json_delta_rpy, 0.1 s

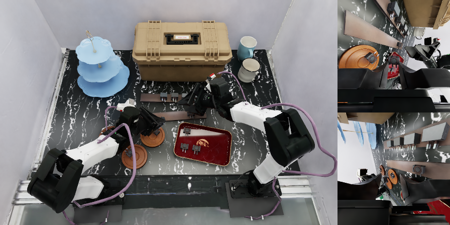R 343 -49 104, 51 66 -55, -9 -59 -80, 58. L 271 67 96, 65 -54 -54, 25 -52 82, 31. Camera -164 50 946, 49 -3 -87, -5 -100 0

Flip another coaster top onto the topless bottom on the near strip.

{"right": {"position": {"x": -0.1, "y": 2.5, "z": 0.6}, "rotation": {"roll": 4.0, "pitch": 0.5, "yaw": -0.2}, "grip": 0.65}, "left": {"position": {"x": 3.3, "y": -2.4, "z": 2.3}, "rotation": {"roll": -3.7, "pitch": -0.3, "yaw": 0.1}, "grip": 0.22}}
